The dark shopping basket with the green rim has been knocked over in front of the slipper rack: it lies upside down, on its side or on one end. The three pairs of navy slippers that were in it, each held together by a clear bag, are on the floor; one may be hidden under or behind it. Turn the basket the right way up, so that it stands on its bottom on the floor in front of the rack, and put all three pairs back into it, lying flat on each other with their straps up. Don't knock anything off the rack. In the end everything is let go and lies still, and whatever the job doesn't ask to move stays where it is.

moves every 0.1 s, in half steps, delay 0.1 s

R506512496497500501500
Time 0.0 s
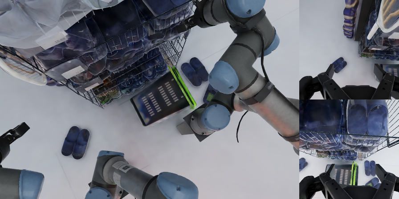C578 R534660358474587541584499555088 L382661255473588540583499556087

R512524492495498502500
R527558484489496504500
R538582479485494504500
R546614479476492505500
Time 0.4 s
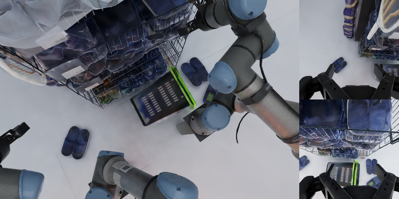C578 R538669356471589535582504557088 L382661255473588540583499556087

R548628482472492505500
R547642488467492505500
R545642492464490506500
R543642497462490507500
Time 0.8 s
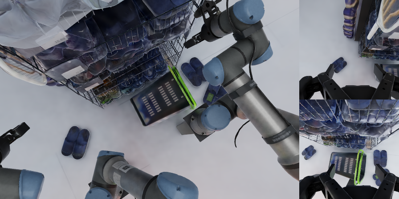C578 R547694353467593515579518559088 L382661255473588540583499556087

R542642499462490507500
R542642499464490508500
R544642500463490510500
R543642497464492512500
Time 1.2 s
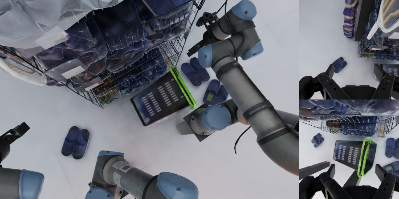C578 R555720353462592490573537557088 L382661255473588540583499556087

R543642497463492514500
R544642493465492515500
R544642493465492515500
R542640494467492516500
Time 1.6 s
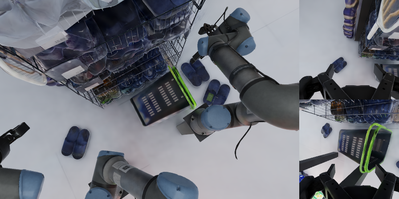C578 R563746352455583468566556550088 L382661255473588540583499556087

R542640494469492517500
R540642494468492518500
R539642491468492518500
R532644488467494520500
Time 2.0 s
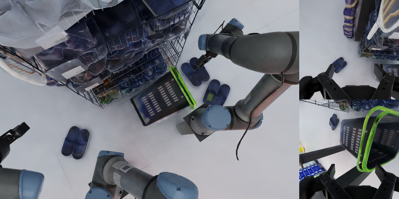C578 R570772350448569449557572540088 L382661255473588540583499556087

R529644484469494521500
R518630479469494521500
R512616477471494520500
R503580479478496514500
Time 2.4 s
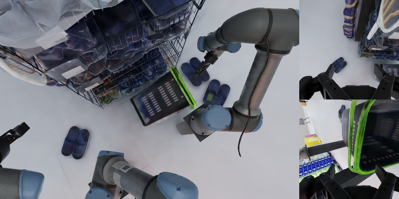C578 R574799346443548434544586525088 L382661255473588540583499556087

R498554484486496511500
R497520492493498506500
R499508497
hold
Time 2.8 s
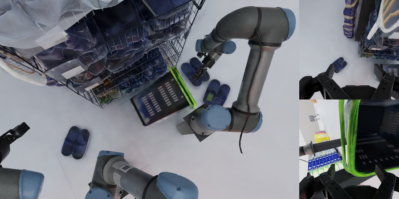C578 R574803345442543431540589521088 L382661255473588540583499556087

hold
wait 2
R477512488496496505500
R453522473491492511500
R437528465487490514500
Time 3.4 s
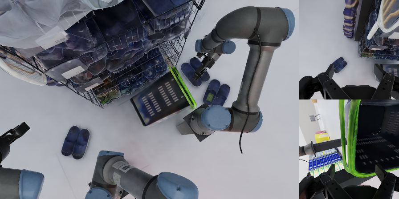C578 R569805342442538428536591519088 L382661255473588540583499556087

R440526467490492513500
R443524470491494511500
R446522469493496510500
R447518472494496508460
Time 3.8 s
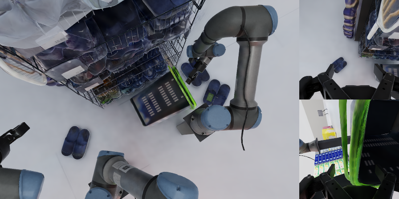C578 R559809337442530424530594515088 L382661255473588540583499556087

R450516474495498507460
R468510484496498505460
R488504492499500502460
R501500498500500500460
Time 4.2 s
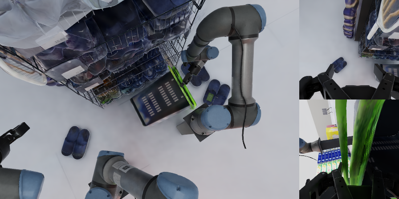C578 R553811334442527423526596513047 L382661255473588540583499556087

R501500498500500500460
R500500500500500500466
R500500500500500500475
R500500500500500500475
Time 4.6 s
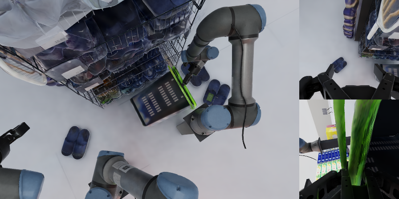C578 R553811334442527423527595514026 L382661255473588540583499556087

R496488498501500498475 L496512500498502499500
R495476498502498495490 L491524500
R489462495506498492490 L478558501493506495500
R487458494507498490490 L471580502492508494500
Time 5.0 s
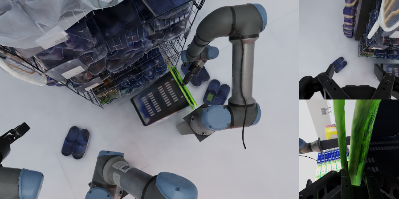C578 R552807333444531423530594516026 L380668255476589539584499554087

R475450487509500484490 L460610502487514490500
R464446482511500481490 L455622502487514490500
R449442471513500475490 L453632501487516490500
R440442467514500473490 L454632499486514492500
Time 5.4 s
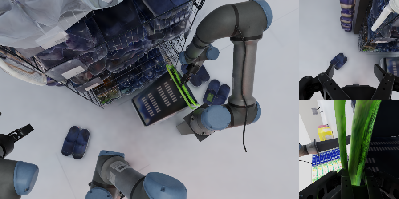C578 R547799330448541425540589521026 L372687256484593534588498548087

R431444463516498470490 L457630498488514492500
R429446462516498468490 L457632498487514490500
R426456460518498469490 L458630497489516491500
R425464458518500469490 L458632497487516490500
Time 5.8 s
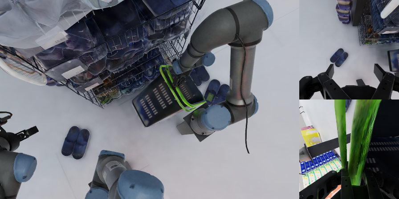C578 R534789323459558430557577530026 L364711255492596528592496539087

R426480460517500471490 L460632496488516492500
R429488462516500470490 L460634496488514492500
R433496464515498472490 L461632494490514493500
R433496464513498475490 L464634493491514491500
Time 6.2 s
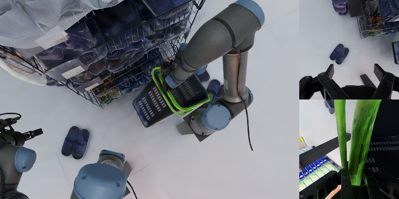C578 R521787315472572436570561538026 L357735255499598521595495531087

R435502465511498481490 L464634493491516491500
R437508465509500484490 L465634491490514493500
R438516466508500488490 L465632491489514495500
R438520466505500489490 L465632491489514495500
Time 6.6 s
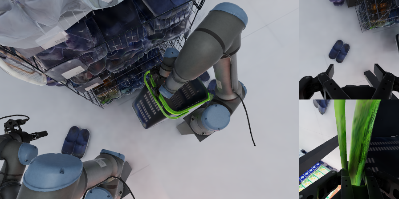C578 R510788309481578441576550542026 L350760253505599515597492523087

R440518467503500493490 L465634491491516496500
R439514469 L465634491491514496500
R442514468503500497490 L466634492493514497500
R438514468 L467634490493514497500
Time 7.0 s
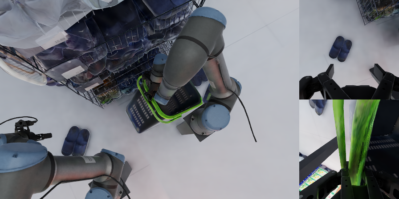C578 R499791303484580442578546543026 L344784251509599508598490514087

R426514460502500495490 L469634491492514499500
R417516456503500493490 L468634488492514499500
R405520449508500488490 L470634489492514499500
R401522447508500488490 L470634489494514499500
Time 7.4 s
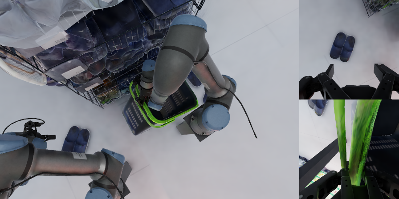C578 R483795294489583445580540544026 L338812249510599502599490505087

R396528443508500486490 L471636487493514501500
R396532443508500486490 L471636487493514501500
R394540442509500484490 L473636486493514501500
R394542442510500483490 L473636486495514502500
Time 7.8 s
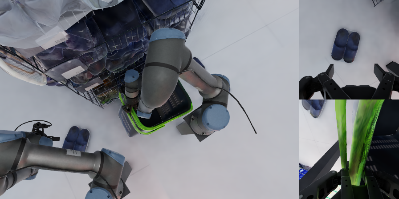C578 R466800285496586449583531546026 L333834247510599498599490498087

R394550442510500483490 L475636487494514504500
R397554441511500481490 L476636485494514504500
R398560444510500483490 L476636485494514504500
R402562445510500483490 L478636486496514505500
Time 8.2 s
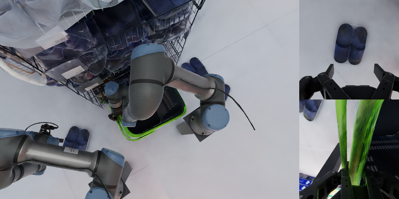C578 R447810274507589455586517548026 L329858245507600493599492489087

R406566450510500483490 L476636485495514507500
R411568449510500483490 L479636484495512507500
R416570452510500483490 L479636484495514507500
R421570456509500484490 L481638483495514507500
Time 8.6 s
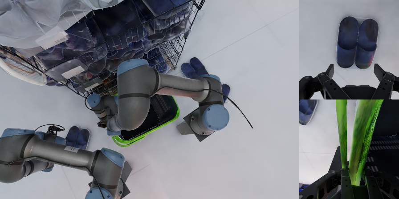C578 R431822265517590461587504548026 L324883242502599490598496481087

R429566462508500486490 L481624483497512507500
R440560467508500488490 L485612485497510507500
R453548473505500489490 L490578489498508504500
R461540478503500493490 L495554491497506503500
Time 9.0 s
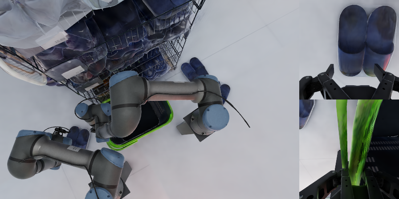C578 R419834259525590465587494548026 L321904240497599488596500474087

R477522488502500496540 L498522495
R490508493501500498540 L499510497
R498498499500500500540
R500500500500500500540
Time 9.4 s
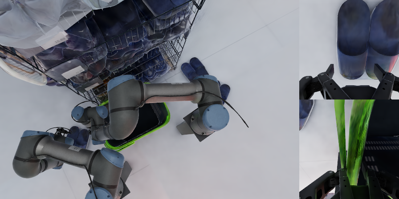C578 R417836258527590466587492548047 L321907239497599487596500473087

R498500499500500500540
R498500499500500500527
R500500500500500500515
hold
